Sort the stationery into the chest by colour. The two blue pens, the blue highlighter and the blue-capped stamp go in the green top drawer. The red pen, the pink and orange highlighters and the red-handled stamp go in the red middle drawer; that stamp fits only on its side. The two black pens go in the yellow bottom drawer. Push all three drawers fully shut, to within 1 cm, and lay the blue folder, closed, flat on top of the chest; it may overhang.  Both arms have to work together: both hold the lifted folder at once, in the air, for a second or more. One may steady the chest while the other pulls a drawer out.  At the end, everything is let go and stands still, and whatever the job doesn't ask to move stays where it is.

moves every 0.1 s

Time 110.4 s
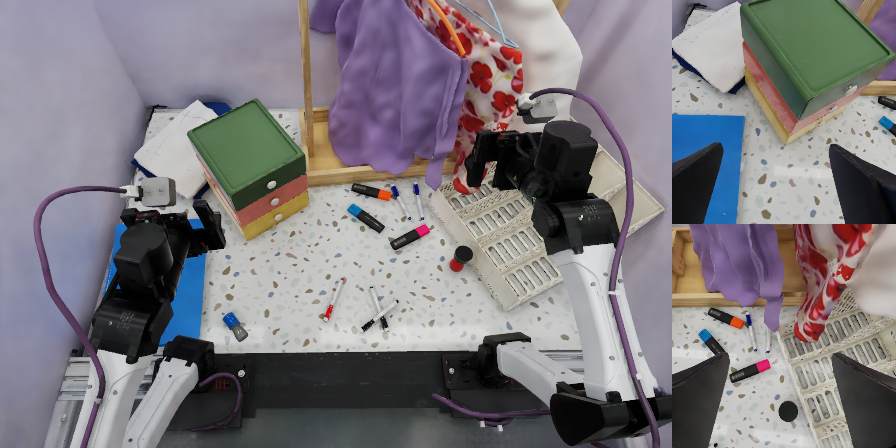C561 R574657379486546588599502515087 L435671351500527596599486504087

R487507501501498500500
R474514502501497500500
R463518503503495500493
R460513505505496501493
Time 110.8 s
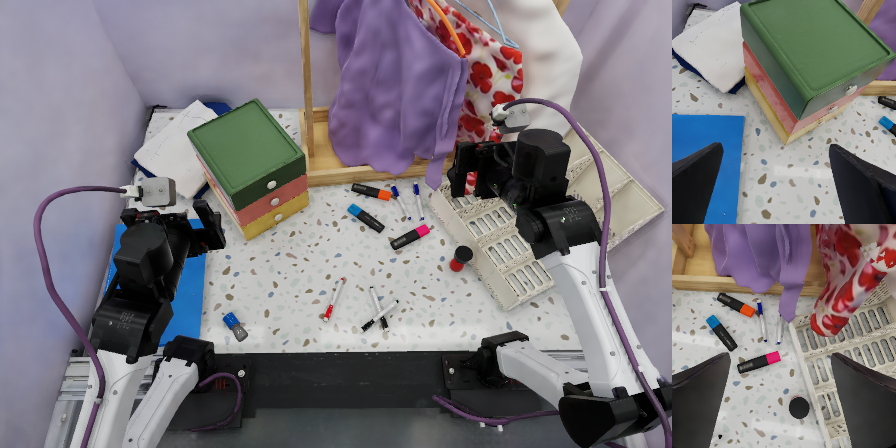C561 R565665377480551584598502522083 L435671351500527596599486504087

R464507507508498502492
R465503509510500503500
R464504510510500504495
R464505511509500504500
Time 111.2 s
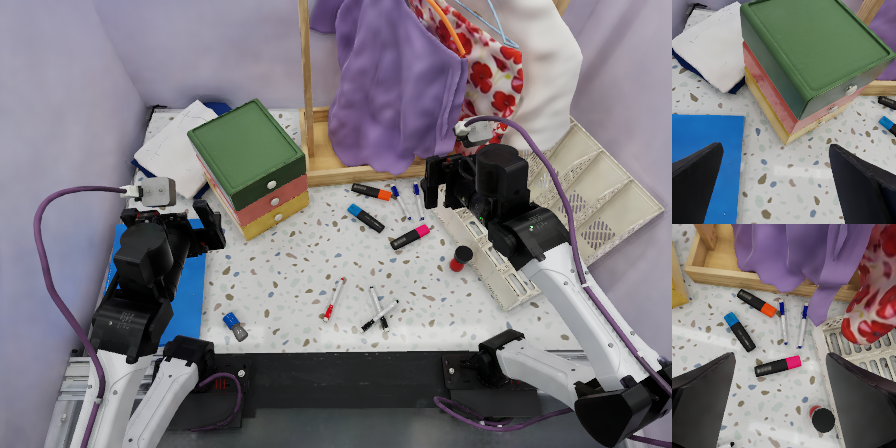C561 R552671377475548584596501529077 L435671351500528596599486504087

R463506512509500504494
R462507512508500504500
R461508511508499504494
R461507511508499505500
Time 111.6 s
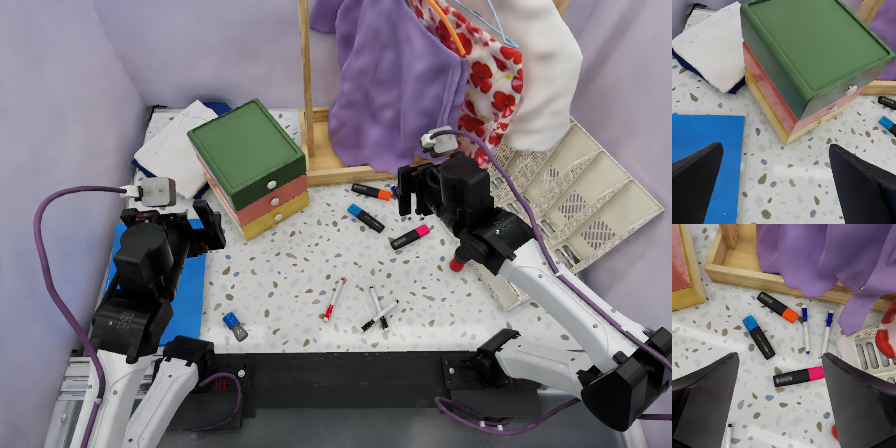C561 R540678378470546583594500534070 L435671351500528596599486504087

R461506511509499505495
R460506511509499505500
R459506510508499505494
R459506510508499506500
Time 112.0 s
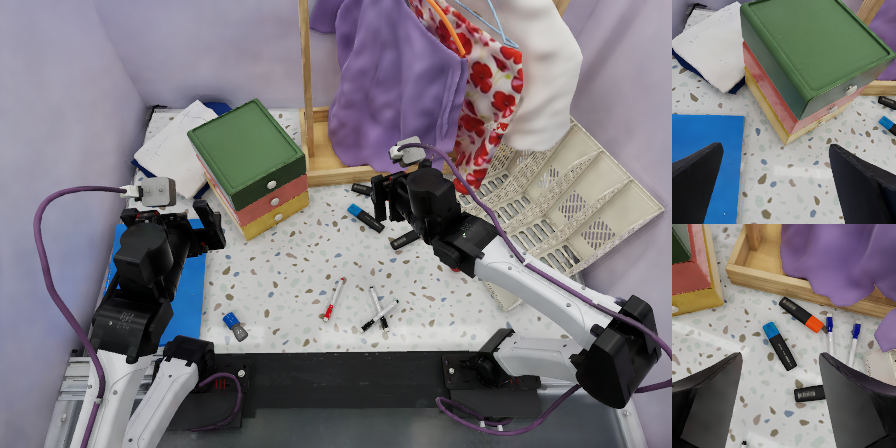C561 R527685378466544583592499539065 L435671351500528596599486504087

R459506510508498506494
R459507509508498506500
R459507509508498506494
R458506508508498506500
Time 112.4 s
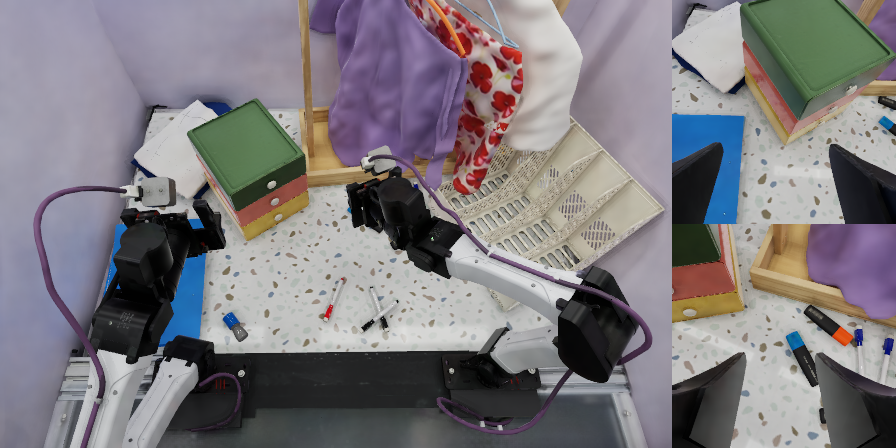C561 R514692379461542582590498544058 L435671351500528596599486504087

R457506507507497506494
R457506507507497506500
R457505507507497506495
R456502508508497506500
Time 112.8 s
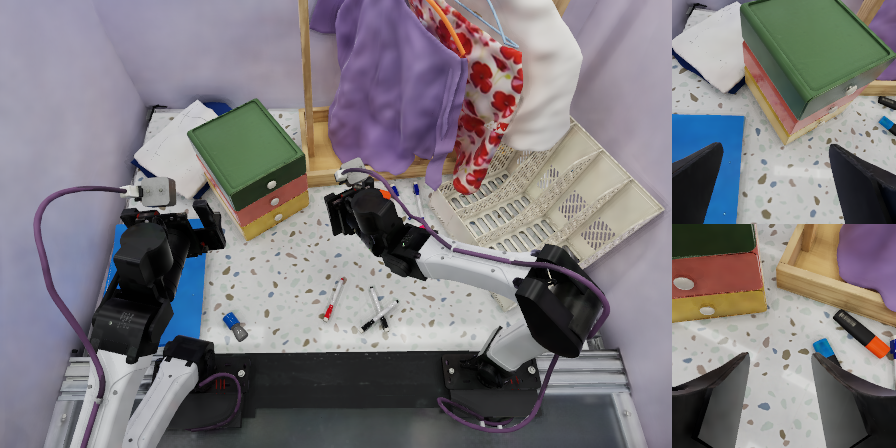C561 R503701379456541580587498549053 L435671351500528596599486504087

R454498509509497507495
R451493511510497508500
R450491511510496508494
R451491510510496508500
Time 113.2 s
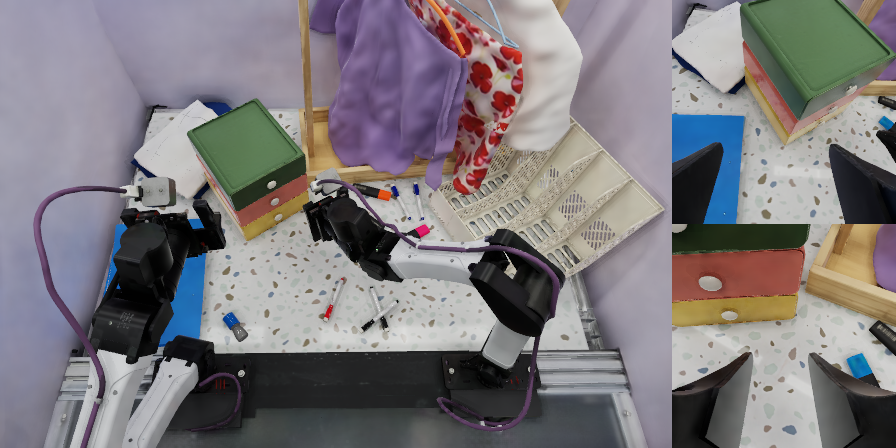C561 R490709380452539578585498553047 L435671351500528596599486504087

R454491509509496507494
R458490508508497507500
R463489507508497507500
R473484506507498506500
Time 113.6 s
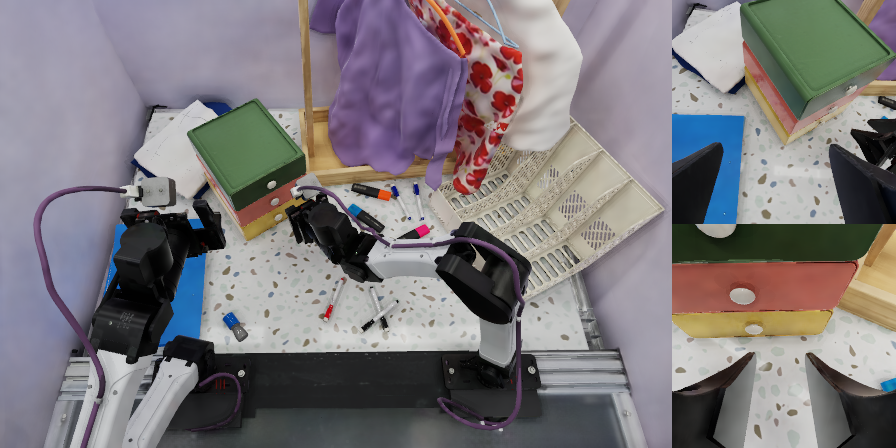C561 R480713381448536577582498557043 L435671351500528596599486504087

R477484506507499506500
R478484505506499505500
R477485505506498506500
R479487504505498505500
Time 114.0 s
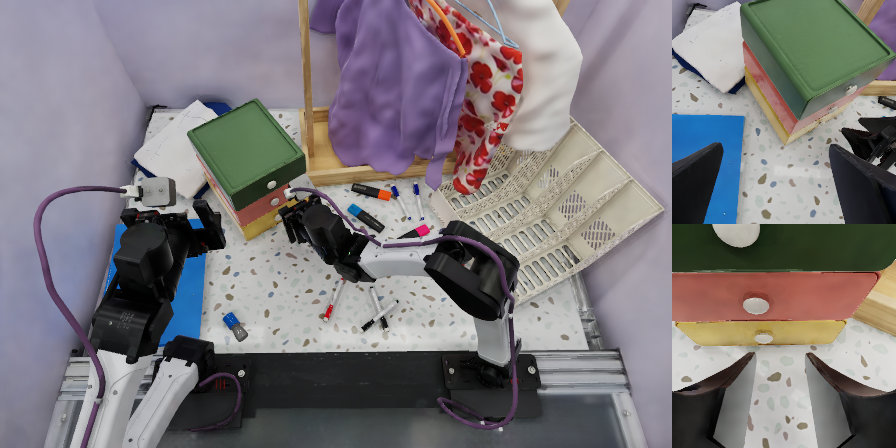C561 R476714381446534577582498558043 L435671351500528596599486504087

R481488503505499504500
R481486503505498504500
R480485502505498505500
R481486502505498505500
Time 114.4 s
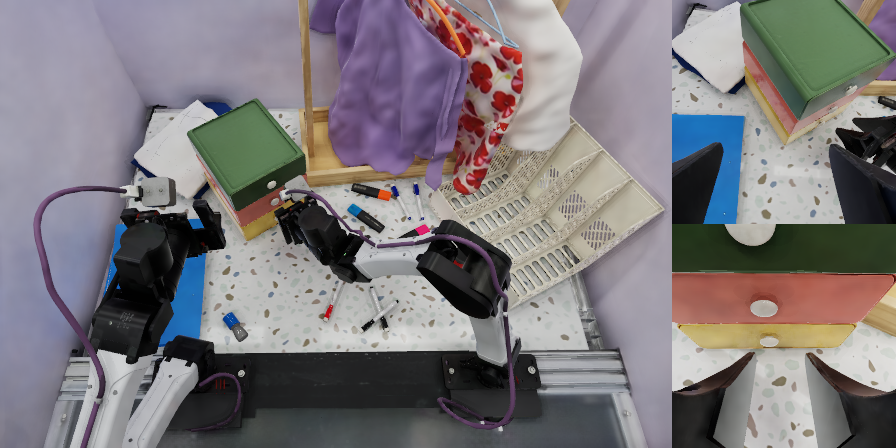C561 R474715382446534577581497558043 L435671351500528596599486504087

R483485503505499505500
R485484502505499504500
R487483502505499504500
R488482502504499504500
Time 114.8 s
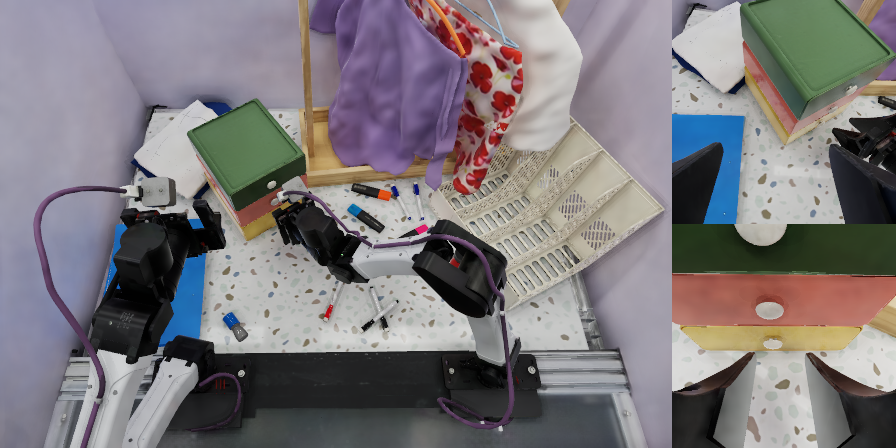C561 R472715382445533577581497559043 L435671351500528596599486504087

R489483502504499504500
R489483502504499504500
R491486501504499504500
R494492500502500502500
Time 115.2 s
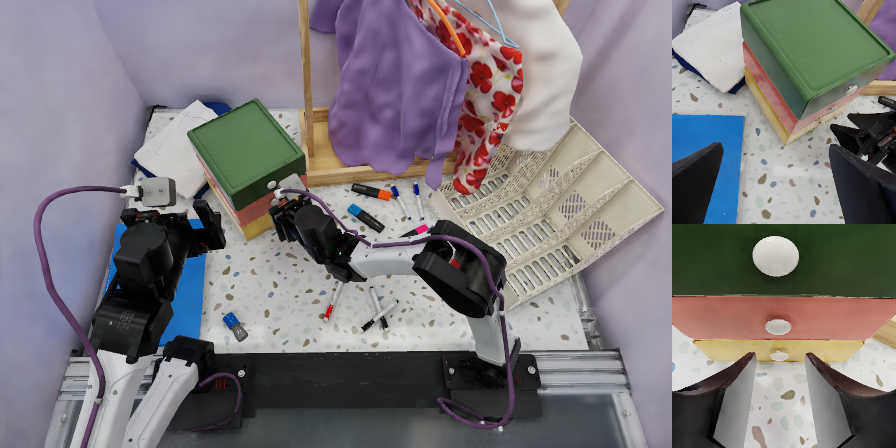C561 R470711382443529577580498560043 L435671351500528596599486504087

R498497500
hold
R502501501
R502502501
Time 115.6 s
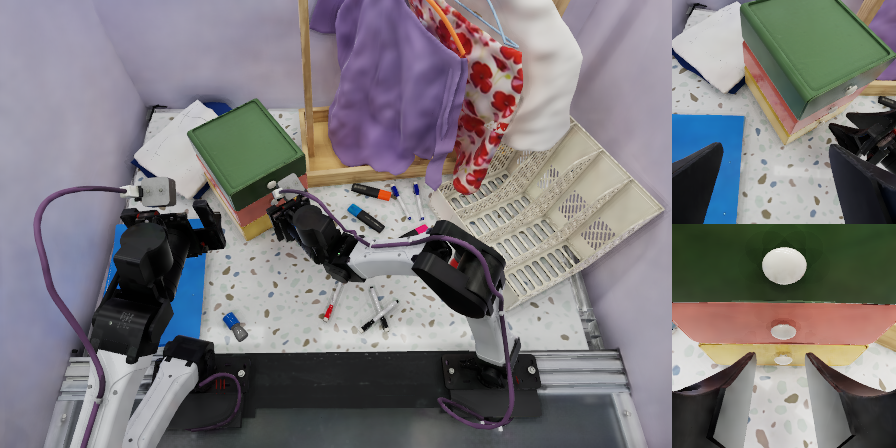C561 R469711382443528577580498560043 L435671351500528596599486504087

R502502501
R502502501
R501502501
R501502500
R501502500
R501503500
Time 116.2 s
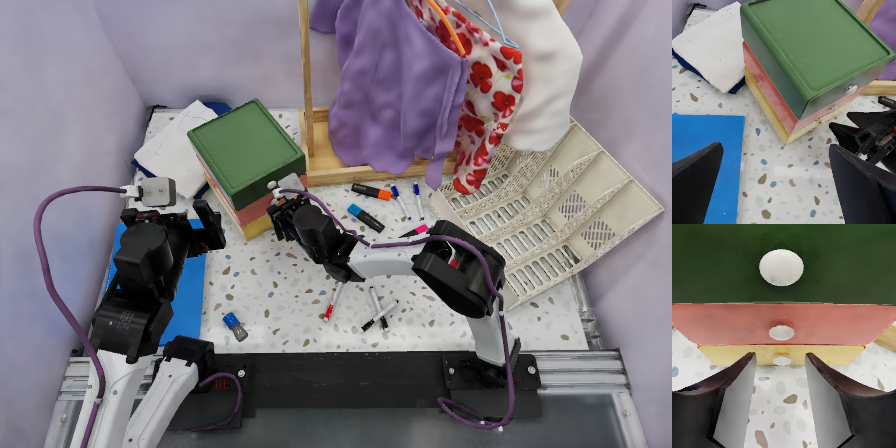C561 R469710382444528578581498559043 L435671351500528596599486504087

R501502500
R501502500
hold
hold
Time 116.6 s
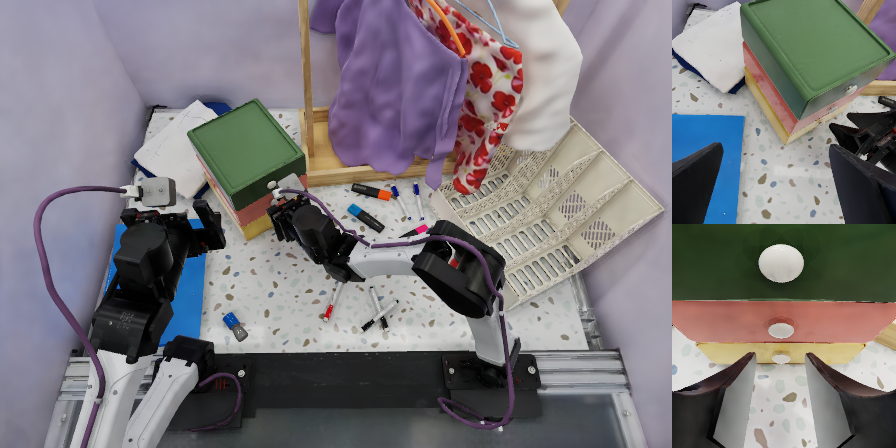C561 R469711382444529578581498559043 L435671351500528596599486504087

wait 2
R496500506
R493501512
R491501514
R492501512
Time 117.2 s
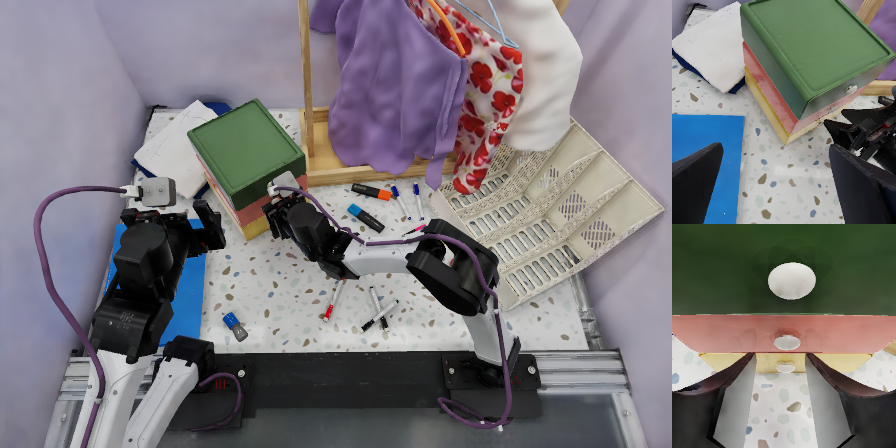C561 R466711384444528578581498559043 L435671351500528596599486504087

R496501511
R498500510
R499500507
R500501504
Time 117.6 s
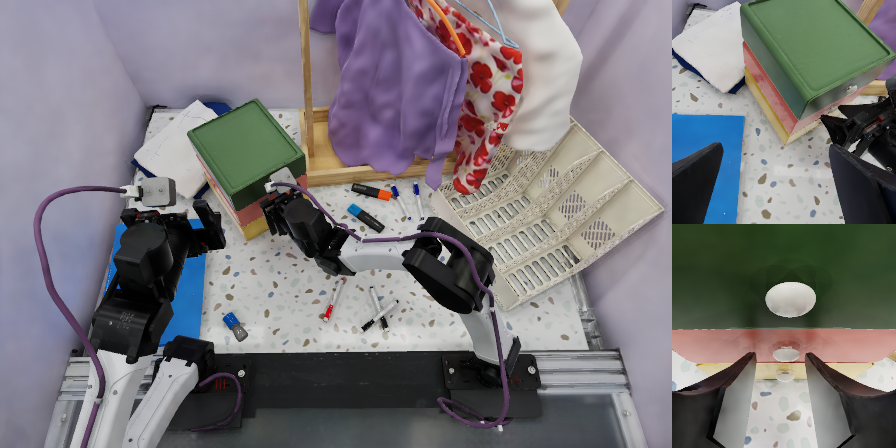C561 R465711386444529578581498559043 L435671351500528596599486504087

R501501503
R501501503
R501500503
R501500503
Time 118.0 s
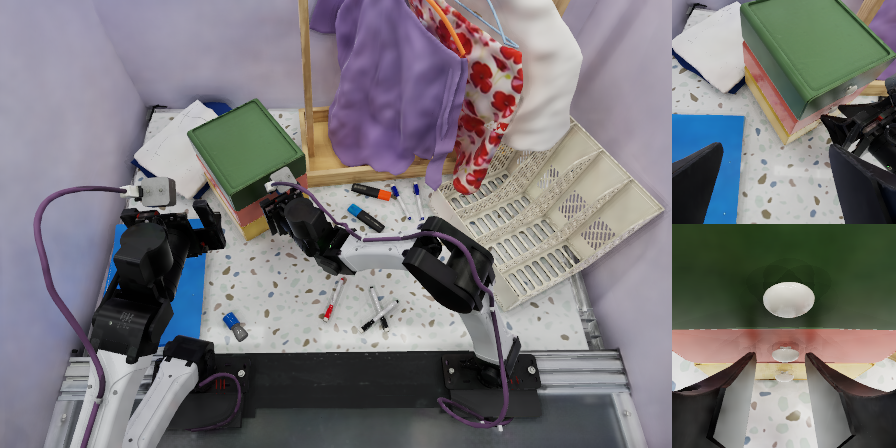C561 R465711386444529578581498559043 L435671351500528596599486504087

R500500502500499500460
R500500502501499500460
R500499501501500501470
R499499500501499501479
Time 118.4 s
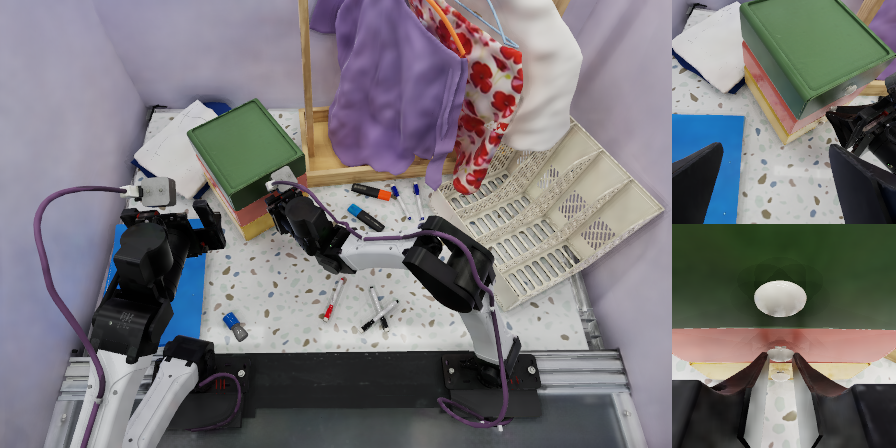C561 R466712387444529578581497559022 L435671351500528596599486504087

R499499500501499501478
R499499500501499501478
R502499495
R505499491
R511499482
R516499475
R521499468
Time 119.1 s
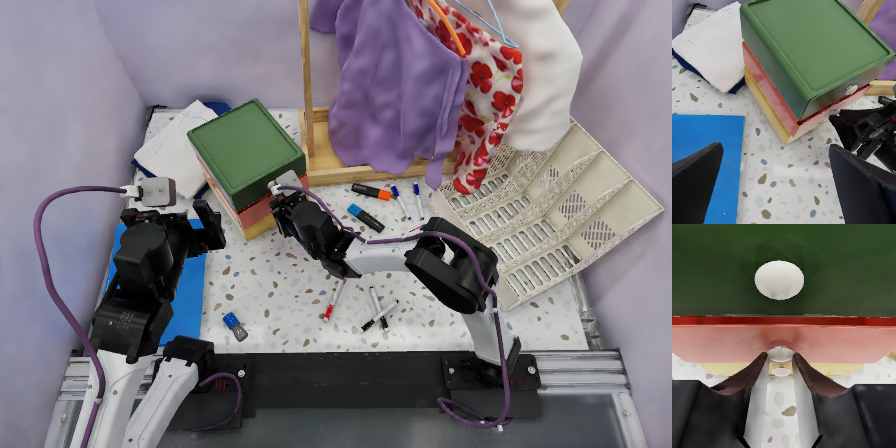C561 R468712384442527577580498560022 L435671351500528596599486504087

R523499466
R524499464
R524499464
R524499463
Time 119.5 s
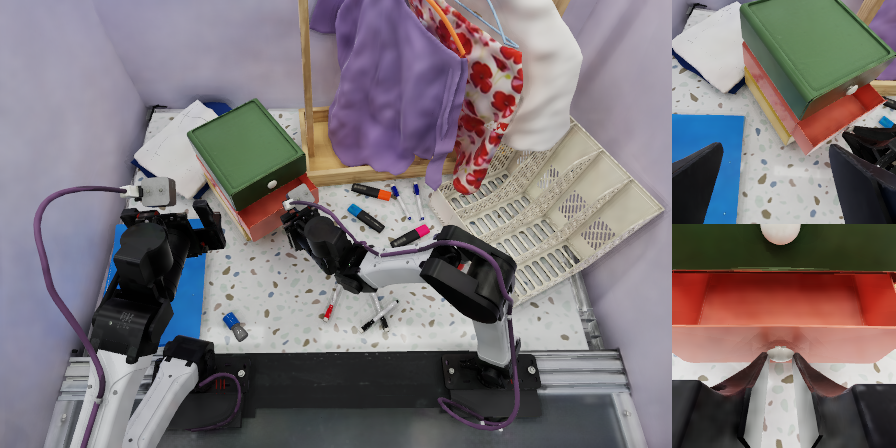C561 R474712376442527577580498560022 L435671351500528596599486504087

R523498464
R522498465
R520498469
R517498472
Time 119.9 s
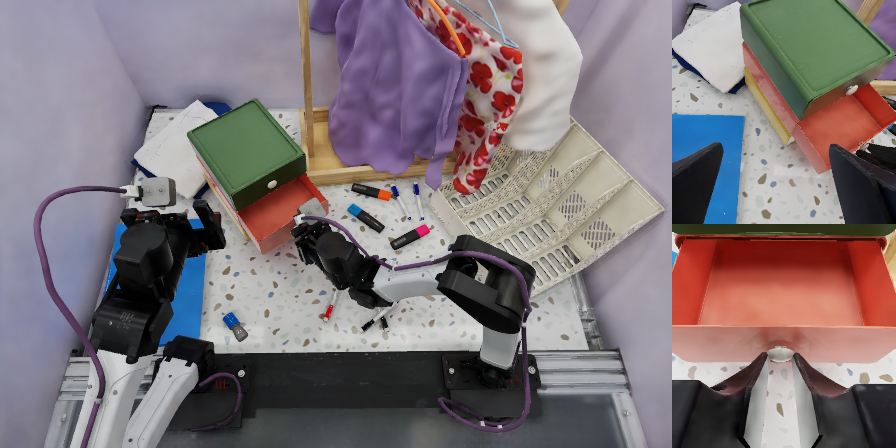C561 R480712368442527577580498560022 L435671351500528596599486504087

R513498479
R511498481
R511498482
R511498481
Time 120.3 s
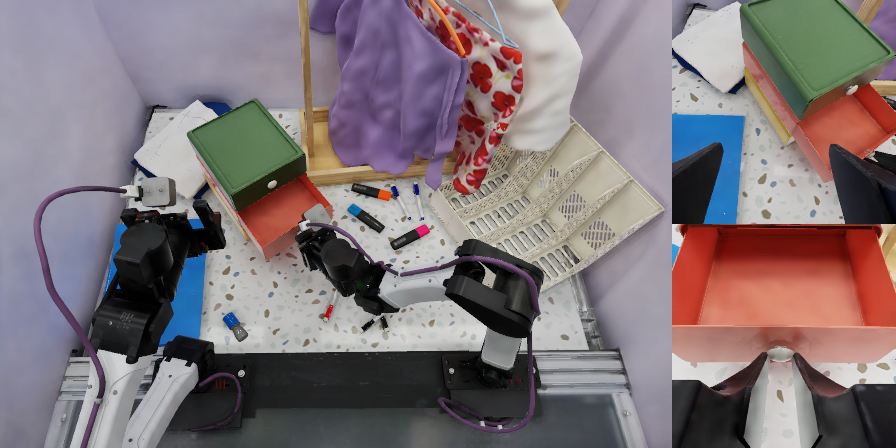C561 R482712366442527577580498560022 L435671351500528596599486504087

R511498481
R510497482
R511498482
R510498483
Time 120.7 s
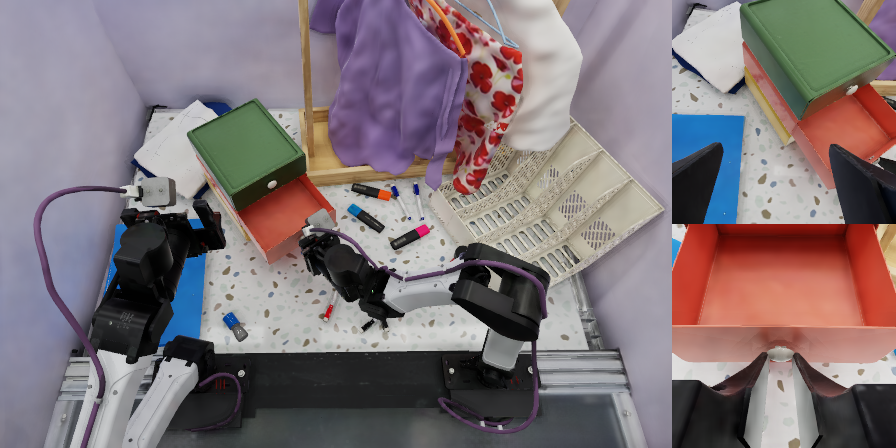C561 R484712363443528577580498560022 L435671351500528596599486504087

R508498486
R507497489
R506497490
R505497490
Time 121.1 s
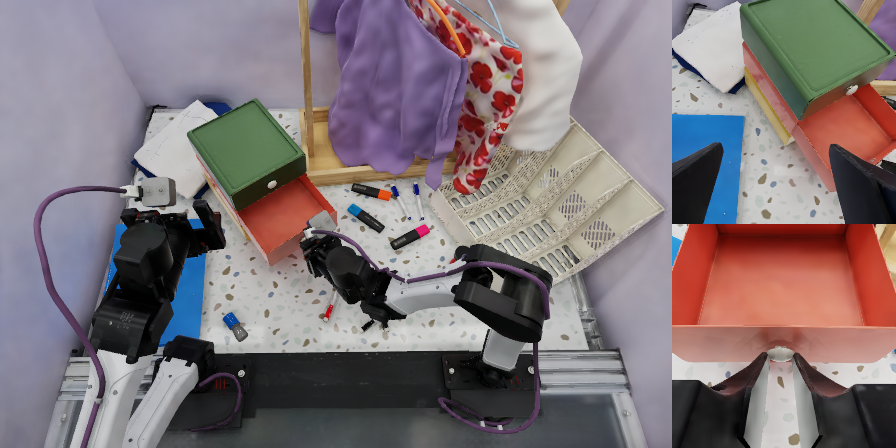C561 R484712362443528577580498560022 L435671351500528596599486504087

R505497490
R505497491
R503497495
R501497499
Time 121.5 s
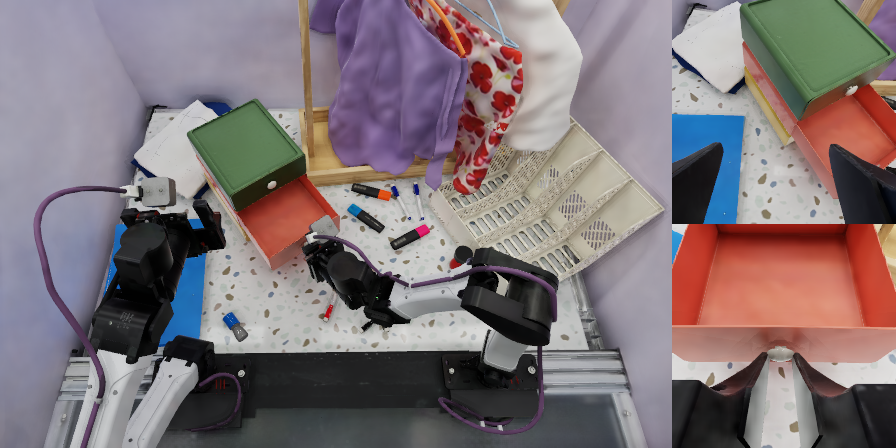C561 R486712359443529577580498560022 L435671351500528596599486504087

R500497501
R500497501
R499497501
R499497501
R499497502
R499497501
R499497501
R499497501
R499497501
R499497501500501501518
R499497501500501501518
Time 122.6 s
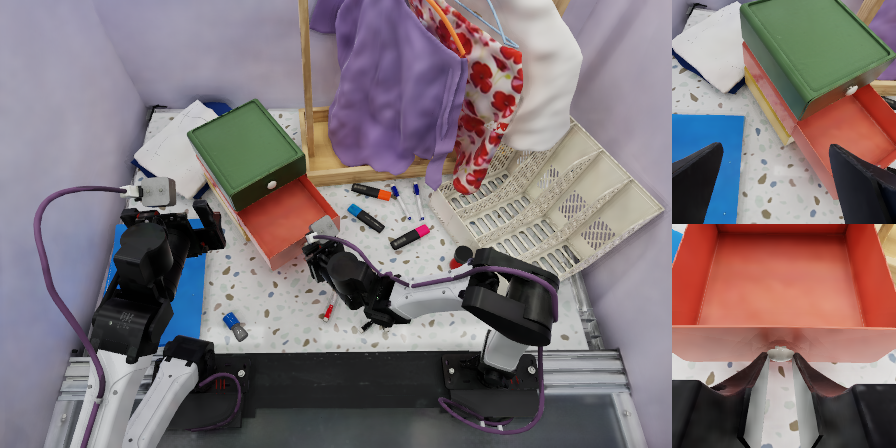C561 R486711359443529577580497560029 L435671351500528596599486504087

R499498501500501501517
hold
R499503501
R499504501
R499504500
R499504500 L509506497494505502494
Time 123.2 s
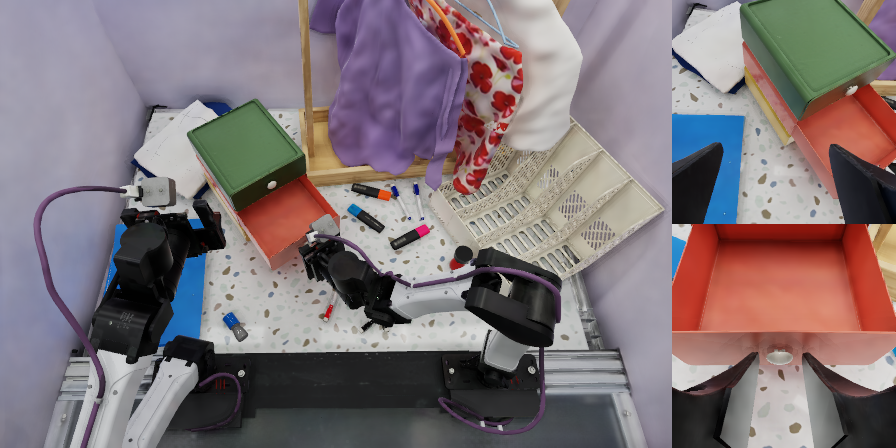C561 R486710359443527578581498559038 L435671351500528596599486504086

R499504500 L519513493488509504494
R506500493 L527518490483513506490
R512497485 L530517487482515507494
R525490488497499498500 L527516485482513507491
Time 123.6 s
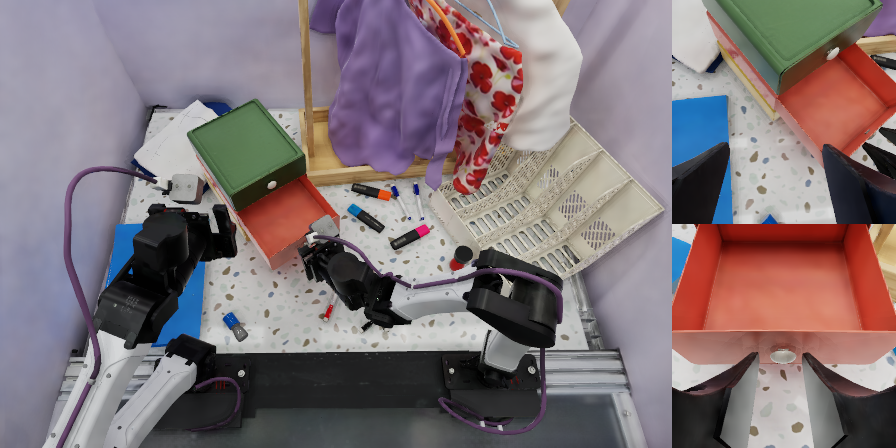C561 R486708358443527578580498560038 L444677350512544589599491491076

R538485493496499496500 L525516484482511507494
R547484503494499494500 L527516484483510507490
R549491509492498491500 L527517484483509507494
R538508506491497489500 L517511487488505504500
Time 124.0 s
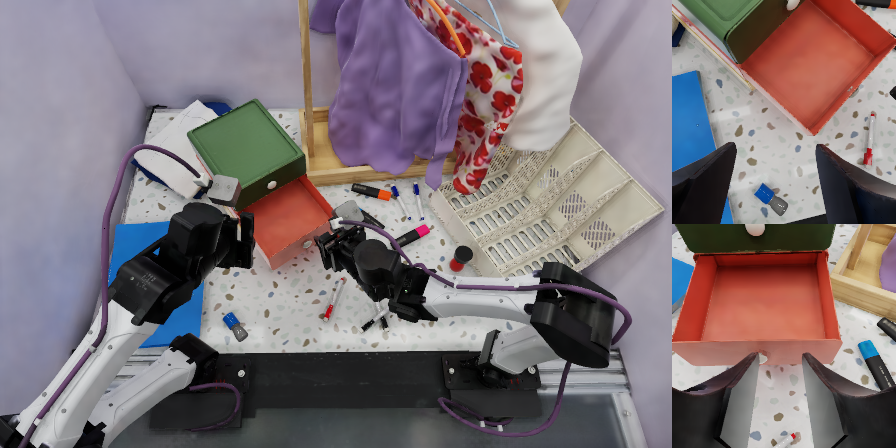C561 R497695360443525579581501558038 L454684346521561577597495477065

R534520505489494484500 L517510487489504504493
R530525506488490481500 L520509486489503504494
R530523512487487478500 L529511484489506505489
R529515519488486478500 L533513484488506505494
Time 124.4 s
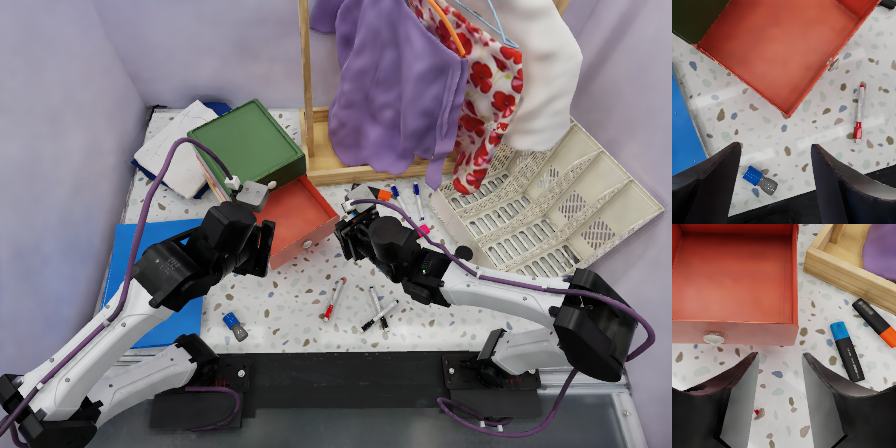C561 R506699366445540574579495561038 L463689342524571566595497469056

R523515518488482478500 L530518486488503505490
R520521515487480476500 L529518487490502504494
R520530514485479474505 L528517488493501503491
R520534513484478473505 L528516490495501501495
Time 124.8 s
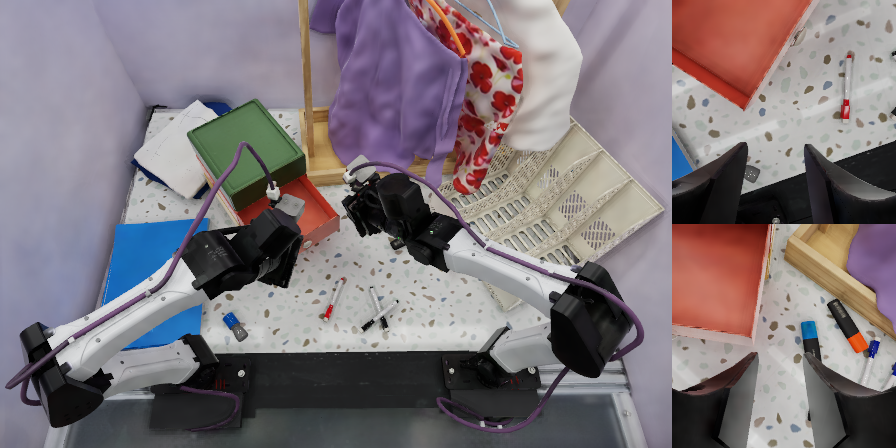C561 R511699376446555564570486570041 L473698338522582554593500463045

R521534513484479475500 L529519493497500500493
R522532513485480477500 L530522496499499499500
R521533514486481480500 L531526498501498498494
R521533515487482481500 L530531499502497498500
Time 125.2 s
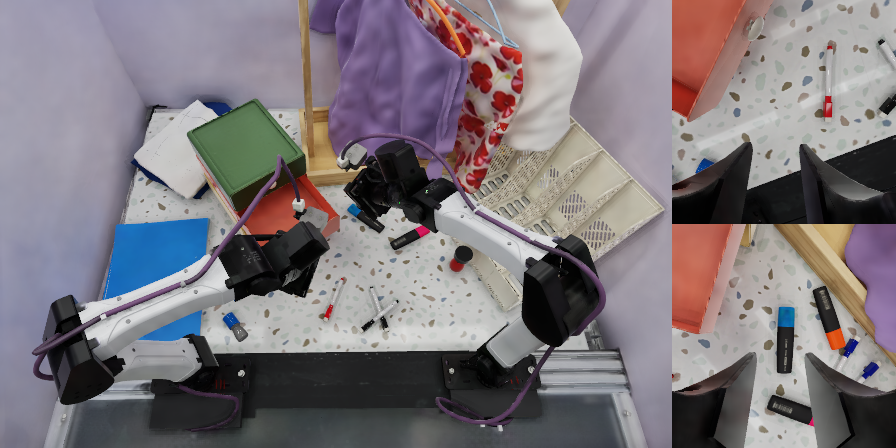C561 R516705384451571551556481581043 L482706335521584549592500461039

R519533516488484484500 L529531500503496498494
R518533518489485486500 L530530501504496497500
R517533519491487489500 L532529501504496496494
R516534522492488490500 L532530502504496496500
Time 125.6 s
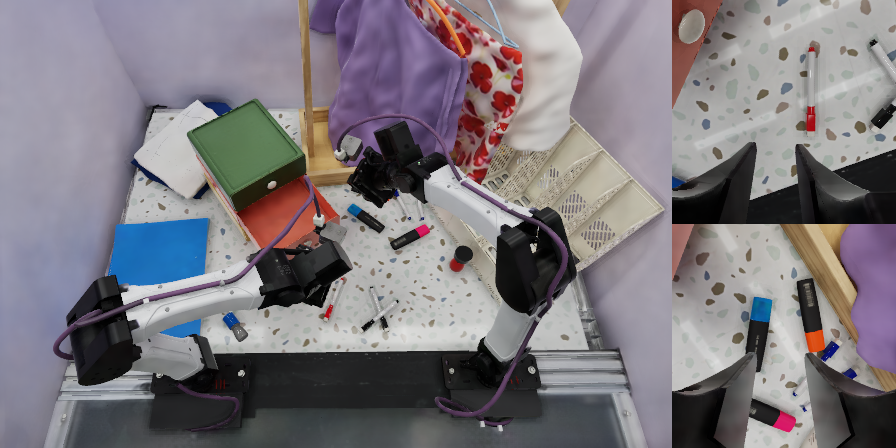C561 R520712393456579542546479586043 L489715334521585549592500461033

R515533521492489492500 L530528502504497496495
R512529518493491494500 L527524502504497496500
R510524513494492496500 L522519502504497496500
R508517504494494498500 L516510503504497496500
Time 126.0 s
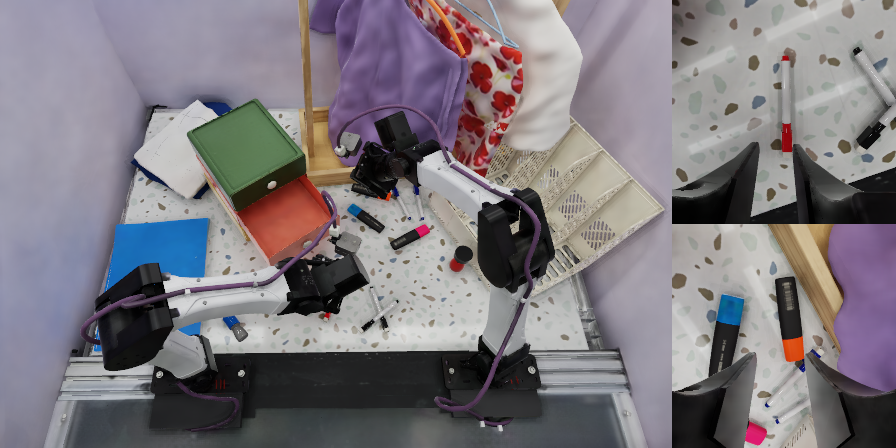C561 R523720402460584537539478590043 L498725333522584550592499462029

R507515503494494499500 L509504503504497497500
R507514502494495499500 L503500503503498498500
R507515503494495499500 L500499502503498499500
R507517501494496499500 L498500501
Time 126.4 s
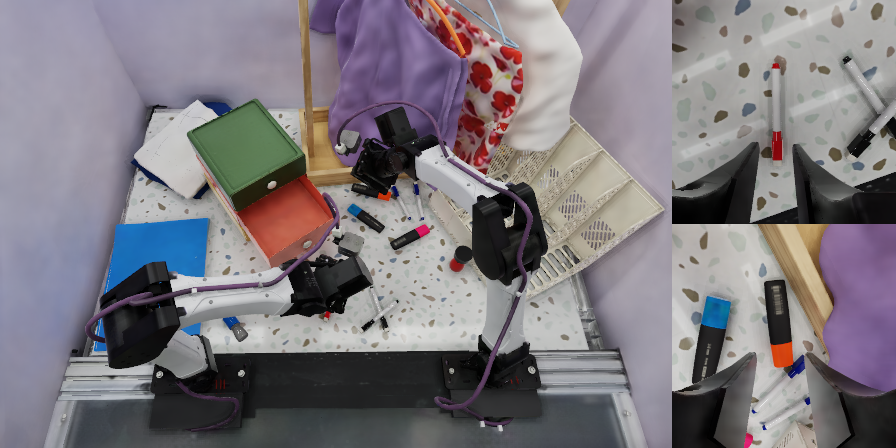C561 R523722405460584537536478591043 L500726334523583551593497462029

R507516499494496499500 L498500501
R507515499494496499500 L498500501
R506513500494497499500
R507513500494497500500
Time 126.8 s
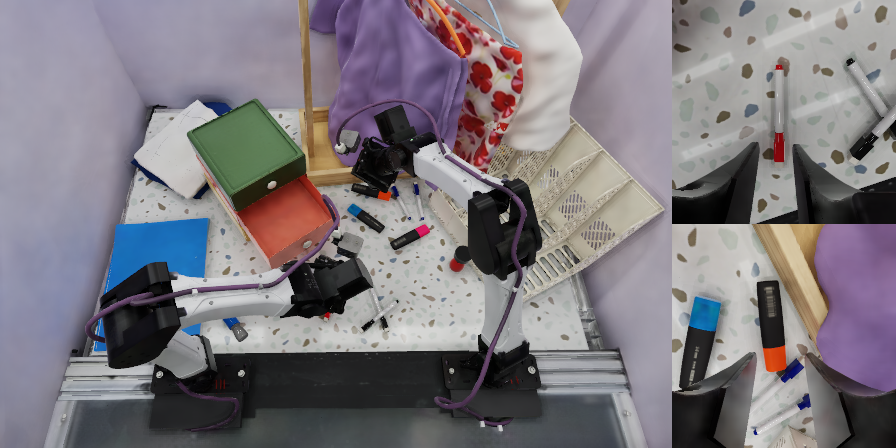C561 R524724408461585536534477591043 L499726334522582553593498464029

R506512497494497500500
R506512493494498500500
R506510492494498500500
R505509492494498501500
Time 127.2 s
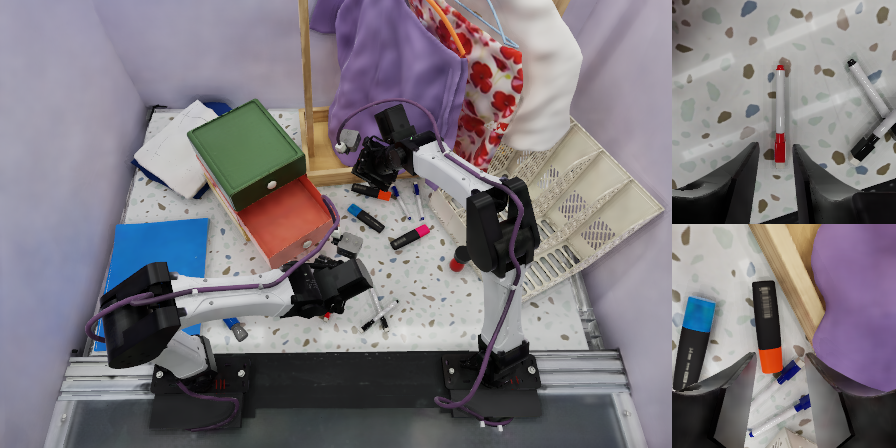C561 R524725409461585535533477591043 L499726334522582553593499464029

R505509492494498501500
R505509492494498501500
R504508493495499500500
R503507494496499500500
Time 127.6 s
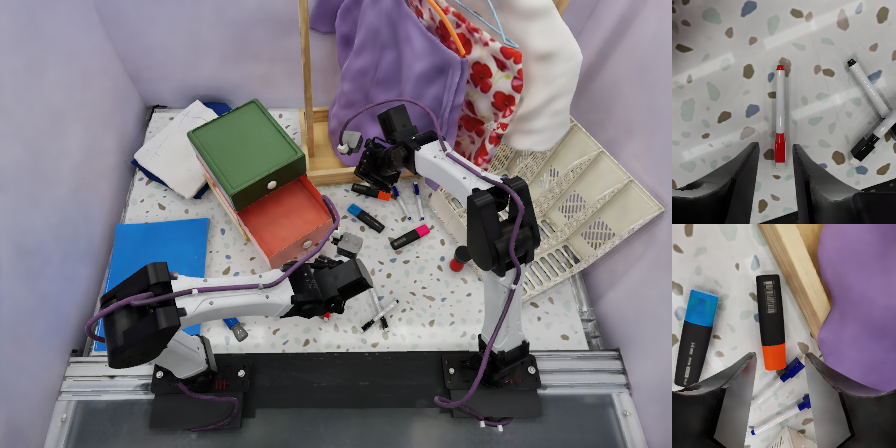C561 R526726407461586532533481592043 L499726334522582553593499464029

R500504495
R500502497
hold
hold
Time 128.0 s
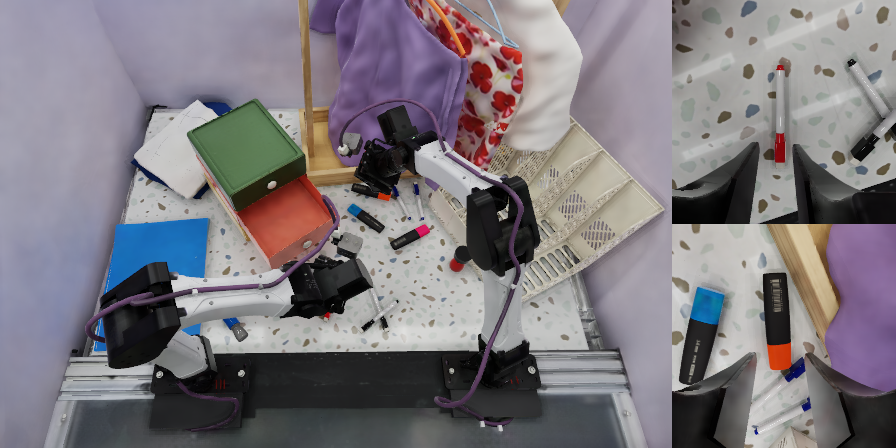C561 R525727406460587530532482593043 L499726334522582553593499464029

hold
R501509505502497500500 L506507502501501498500
R502517509504493501500 L512515504501501496500
R502525509504494501500 L511522505501501497500
R503531507503496500500 L510526505
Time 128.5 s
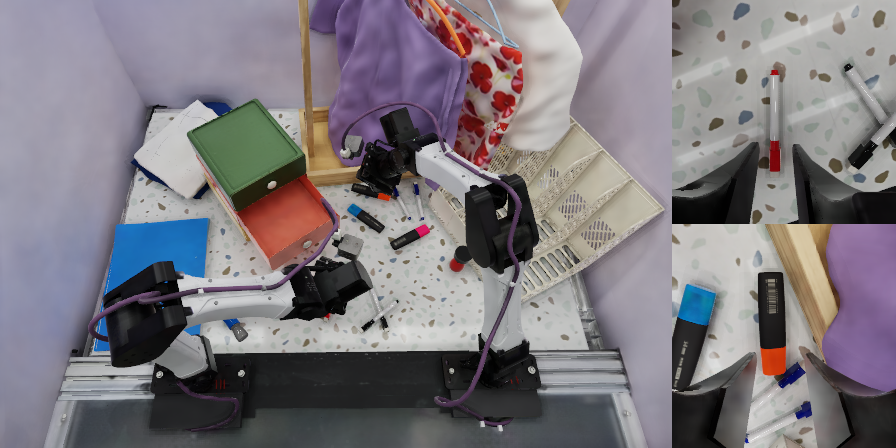C561 R527731408459586530528481594043 L501730335524580554593496464029

R499530505 L507527505
R496527506502499501500 L506526505
R495521505 L504522505
R496518502501500501500 L501519504499501501500
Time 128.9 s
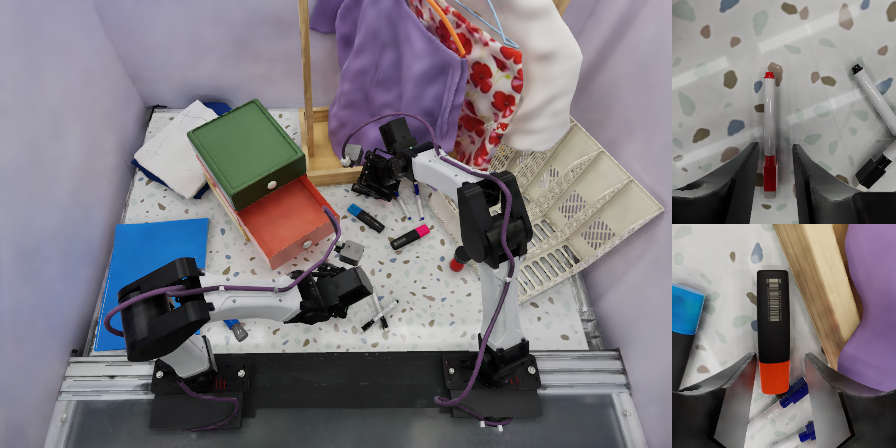C561 R527739409459587529527481594043 L501737335524580554593496464029

R497514500 L500515503
R497511500 L500513503
R498509499 L498511502499501503500
R498508497500500500500 L495510501498501504500
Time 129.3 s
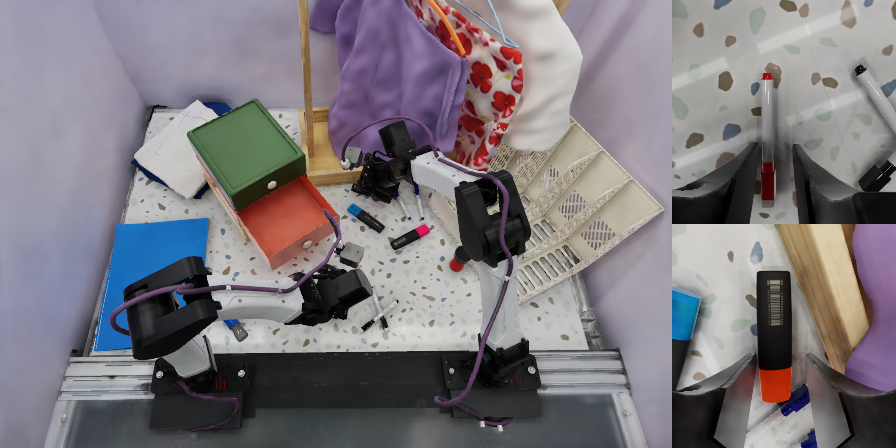C561 R527741409459586529527481594043 L502739335525580555593496464029

R498507497 L495508501498501504500
R498507497 L496507501499501503500
R498506497 L496507501499501503500
R498506497 L496507501499501503500
R498506497499500500460 L496507502499501503471
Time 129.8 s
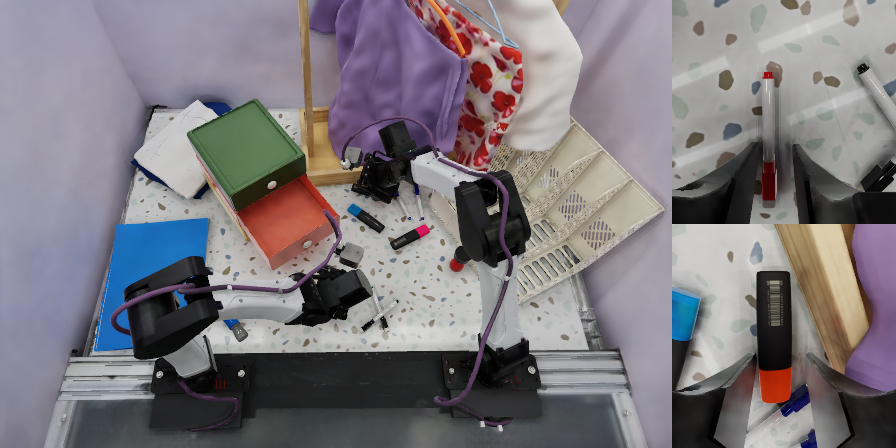C561 R527741409459586529527481594036 L502739335524580554593496464023

R498506497499500500460 L496507502499501503471
R499506497499500500470 L497506502499501503482
R499506497499500500473 L497505501498501503492
R500505498499500500473 L496505500498501503492
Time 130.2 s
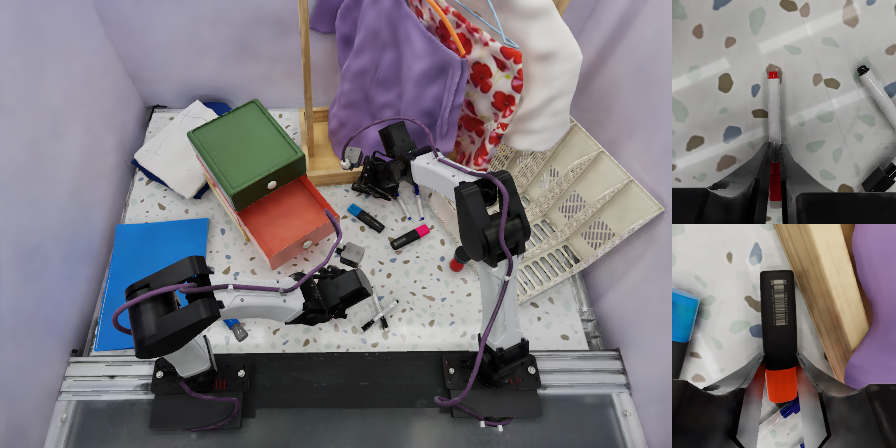C561 R526741409459586530527481594027 L502739336524580554593497463008

R501505497499501499473 L496505500498500502492
R501505497 L496505499
R501505497 L496505498
R501505497 L496505498498500503492
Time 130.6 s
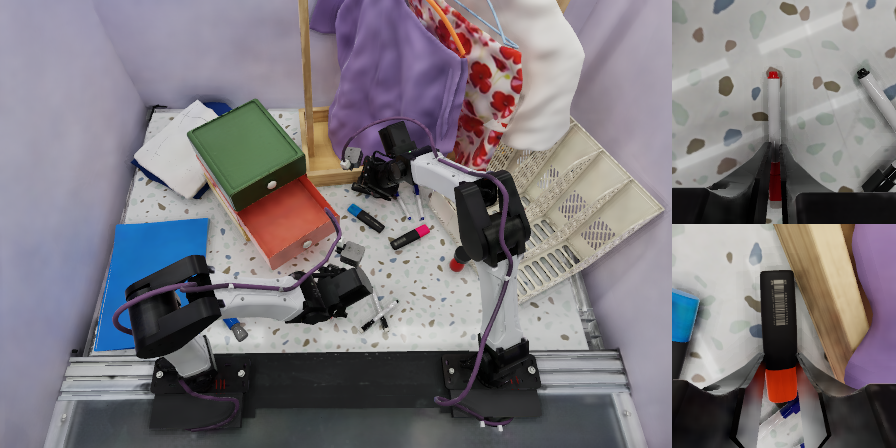C561 R526741409459586530527481594027 L502739336525580554593497463008

R501505498 L496505498498500503492
R501505497 L496505497498500503492
R501505498 L495505497498500503492
R502496497 L494496495498500503492
R503487496 L494486494
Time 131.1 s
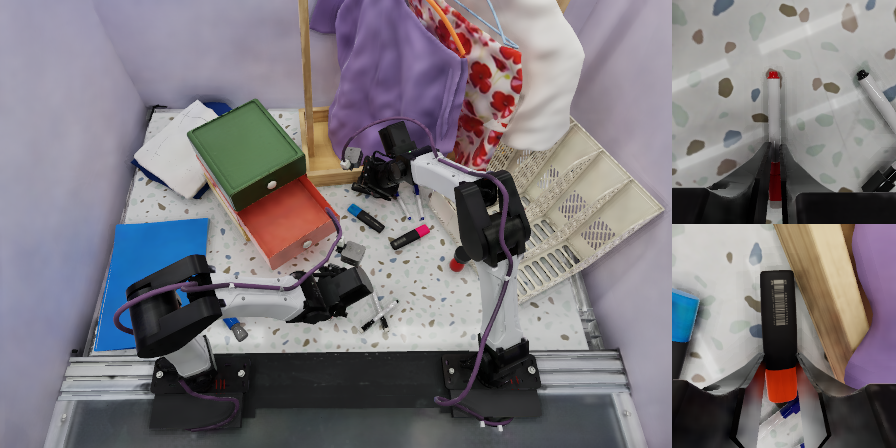C561 R526741409459586530527481594027 L502739336524580554593497463008

R506465494 L493465491
R508444492 L492444488
R508444493 L496446490
R503446499 L501456493501499496492
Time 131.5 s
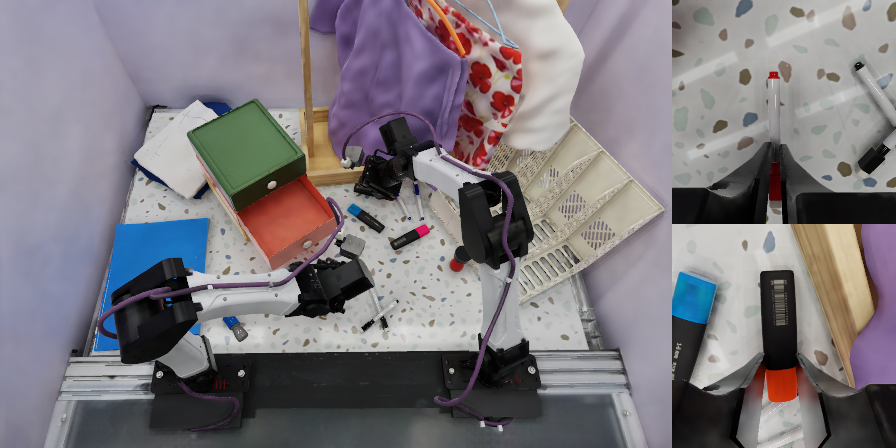C561 R528738406461588525527485595027 L500731336521582553593501463008

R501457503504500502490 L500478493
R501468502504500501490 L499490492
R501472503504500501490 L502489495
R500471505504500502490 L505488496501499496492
